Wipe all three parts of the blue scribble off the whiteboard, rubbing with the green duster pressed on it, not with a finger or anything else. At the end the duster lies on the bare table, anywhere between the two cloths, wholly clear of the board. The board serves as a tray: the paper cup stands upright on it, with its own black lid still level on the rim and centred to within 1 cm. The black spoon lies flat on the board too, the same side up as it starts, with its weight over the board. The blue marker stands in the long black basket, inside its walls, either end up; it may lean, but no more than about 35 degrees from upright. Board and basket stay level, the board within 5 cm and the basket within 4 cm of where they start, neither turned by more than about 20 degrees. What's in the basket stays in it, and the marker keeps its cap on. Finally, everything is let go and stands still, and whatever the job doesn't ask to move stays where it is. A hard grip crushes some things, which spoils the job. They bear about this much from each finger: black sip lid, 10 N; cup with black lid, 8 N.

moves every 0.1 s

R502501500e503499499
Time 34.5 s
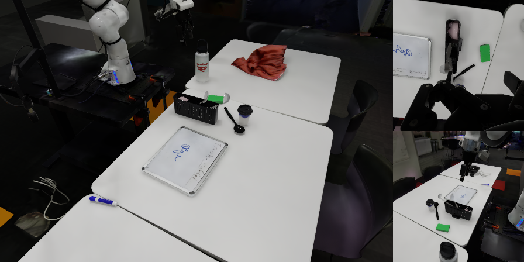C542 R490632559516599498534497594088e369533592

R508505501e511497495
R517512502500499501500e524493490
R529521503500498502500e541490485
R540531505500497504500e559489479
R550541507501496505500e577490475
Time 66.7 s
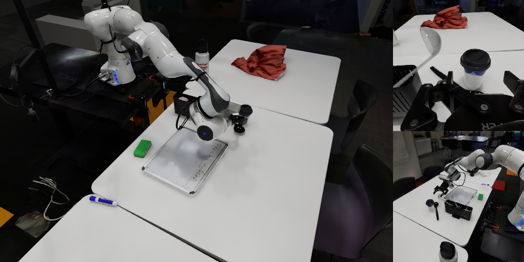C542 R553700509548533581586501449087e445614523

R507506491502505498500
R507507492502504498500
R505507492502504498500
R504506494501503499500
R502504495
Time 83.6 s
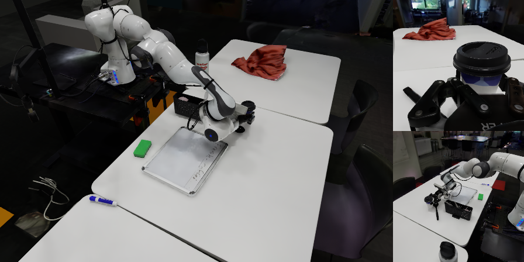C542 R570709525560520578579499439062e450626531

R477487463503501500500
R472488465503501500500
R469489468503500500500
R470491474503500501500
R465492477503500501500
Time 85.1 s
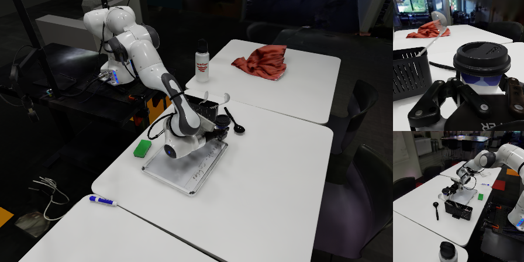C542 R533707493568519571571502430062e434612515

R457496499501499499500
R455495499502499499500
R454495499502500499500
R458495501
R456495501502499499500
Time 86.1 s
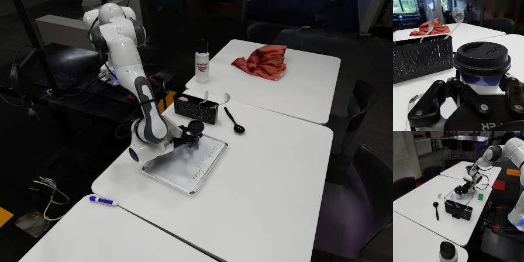C542 R502709484574519564565505424062e421602509

R473491507
R479495510501500499500
R484500512501500499500
R487503513
R490504511501500499500
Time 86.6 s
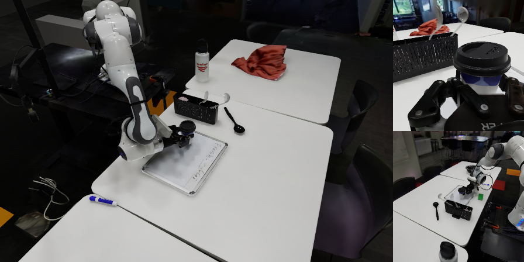C542 R493710485576519562562506422062e417599508

R495505508
R499506506
R503507505
R504509504
R505511504
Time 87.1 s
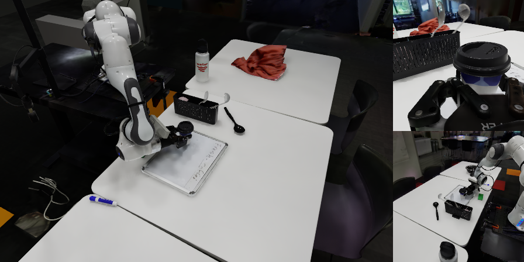C542 R491711485577519561561506421062e416599508

R505512504
R506510504
R506508503
R507506501
R507504501
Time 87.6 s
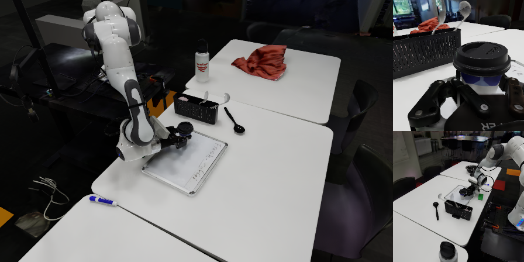C542 R490713486577519561561507421062e416600508

R507504500
R507504501
R505503501
R503502501
hold
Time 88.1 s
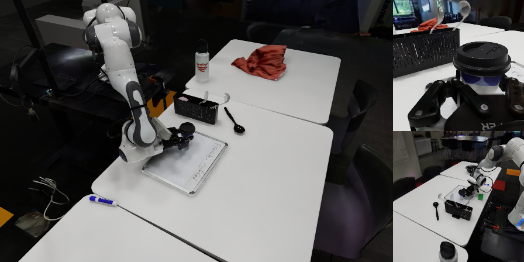C542 R493714486577518562562505421062e417603508

R498500500
R497500501
R497500501
R497500501
R498500501
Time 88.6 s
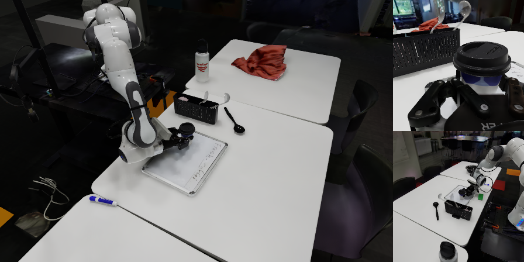C542 R492714486577517562562505422062e416603507

hold
hold
hold
R499500501501500500526
R500499501501500500526
R500499500501500500522
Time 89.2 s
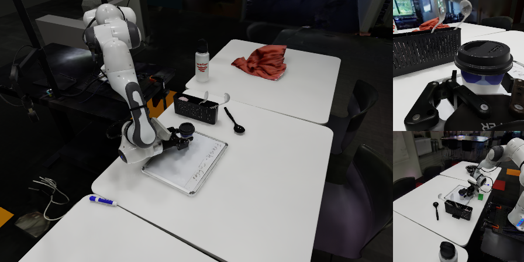C542 R492715487576517562562505422079e416603507

R501497499500500500513
R501496498
R501496498
R501497499
R501497500
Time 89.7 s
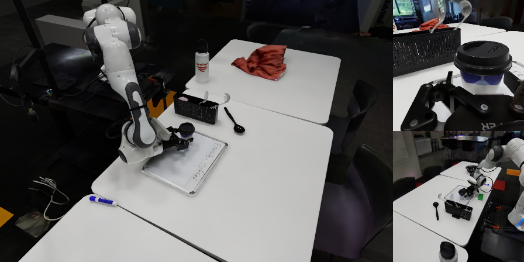C542 R492715486576517562562505422087e416603507

R500498500
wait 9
R491498494
R482496487
R471492479
R464489472
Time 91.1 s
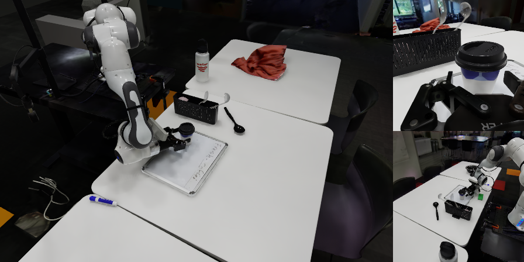C542 R487713483576518562562506422087e414602507

R462479468
R463471467
R473457477498498500500
R482447487496497501500
R502443511491493503500
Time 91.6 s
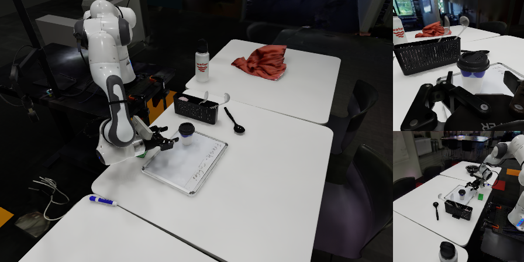C542 R476700473576518562563504422087e409595507

R517442532487490505500
R526454545486489506500
R529468550484489506500
R527479549484490505500
R516490537487493503500
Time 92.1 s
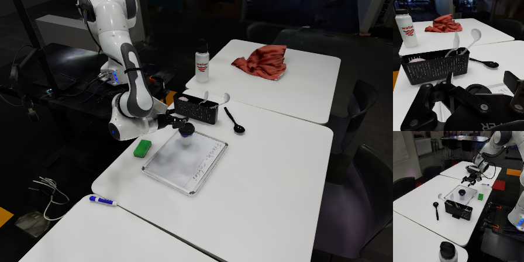C542 R487683486566530569572498431087e416574517

R513493534487494503500
R513493532486494502500
R516491534485493502500
R515491528487493502500
R517491531486492503500
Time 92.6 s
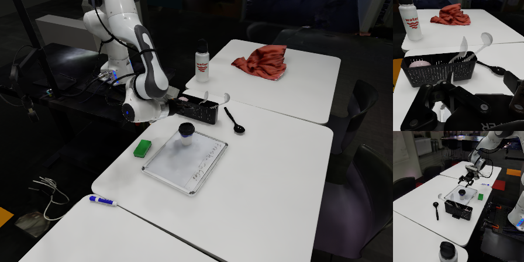C542 R493679498559541569578492438087e420563526

R519492533484491503500
R521492536483490503500
R516494528486492502500
R516494529485491502500
R516496530483490502500
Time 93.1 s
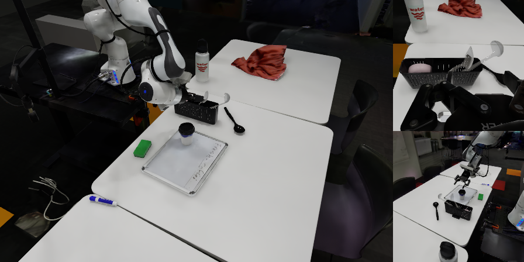C542 R501675510550553568585488448087e423554537

R516497529483490502500
R519496534481489503460
R520496536480487503460
R517497531482489503461
R517497532481489503471
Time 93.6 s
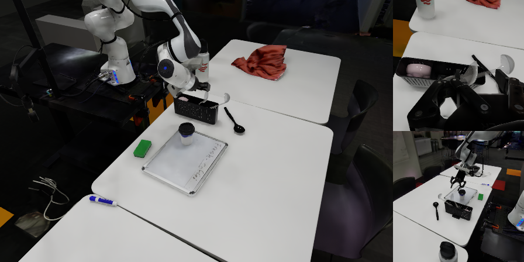C542 R508674524538568563592482464059e425547548

R517499532480488504481
R513499524483490504491
R515500528482489504500
R517501530481488504500
R513501521484491503500
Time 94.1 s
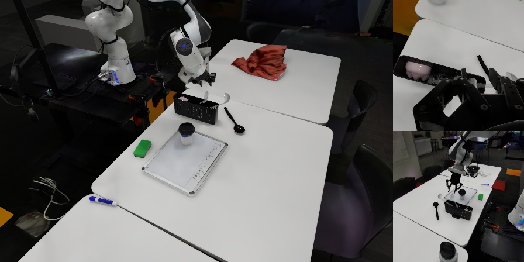C542 R514675536525582552597482482044e426543558

R516503524483490503500
R517505525481488503500
R521509529478486504500
R525512534477485504500
R529517533478485504500
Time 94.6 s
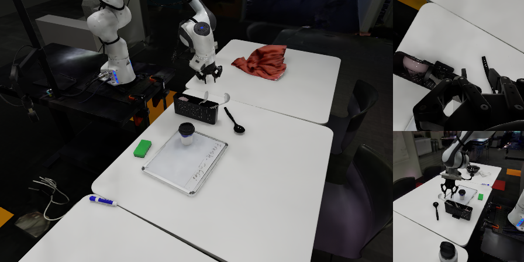C542 R519678548512593534599487502044e429542566

R530523529479486503500
R527523519484489502500
R529530511486490502500
R534535504487491502500
R541539501486490502500
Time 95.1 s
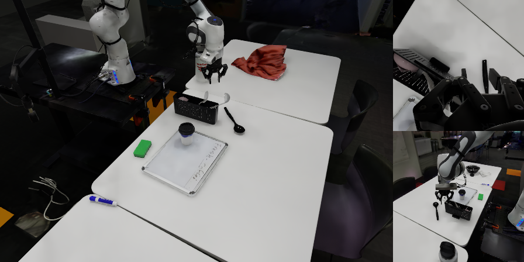C542 R525685557503599516598494519044e436545571

R538533500490492501500
R540536499491493501500
R540537497492494500500
R540536494492494500500
R537535495493495500500
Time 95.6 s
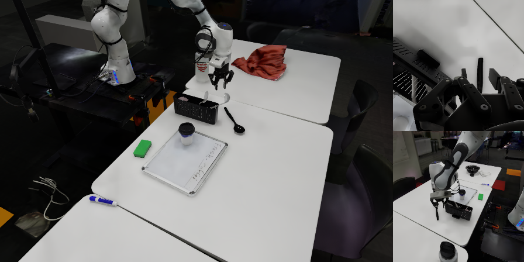C542 R534696558500600506597499526044e447553573

R531527496495496500500
R527524497496497499500
R523521497497497499500
R521520497497497499500
R519519498497497499500
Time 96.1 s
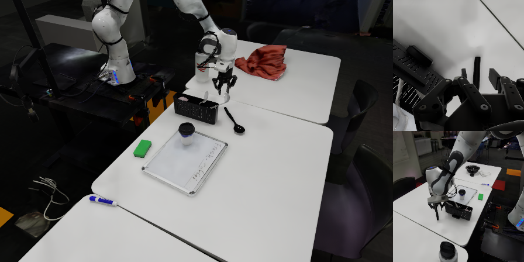C542 R538703557499600503596501528044e453560574

R518518498497498499500
R517517499498498498500
R517516499498498498500
R516516499498498498500
R516514499498498499500
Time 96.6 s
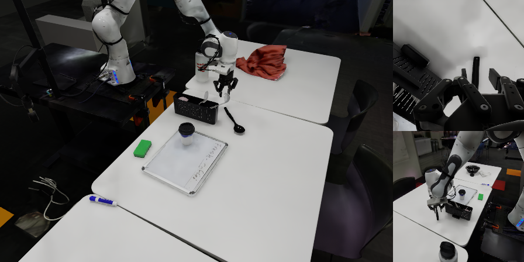C542 R540707557499600502596501529044e455562574

R515512499498498499500
R514509499498498499500
R513507499
R512506499
R511506499
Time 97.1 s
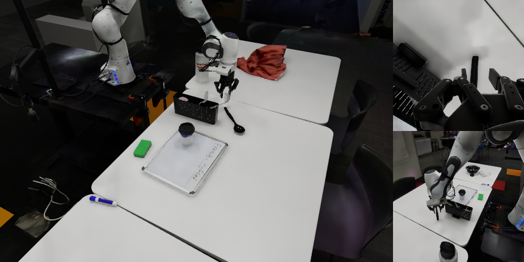C542 R541708557499600501596501529044e457564575

R510506500
R507506500
R504504500
R502501499
hold
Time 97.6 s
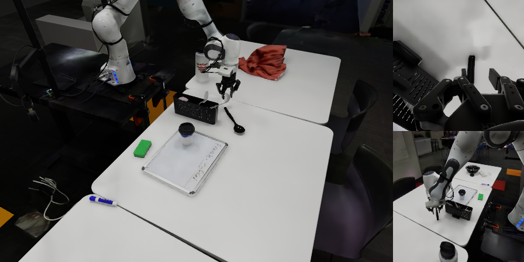C542 R543710557499600500595501530044e458566575

R499498500
R499498500
R498498501
R498498501
R498498501
R498498501
R498498501
R498498501
R498507500
R497516499
R498530498
R499543497
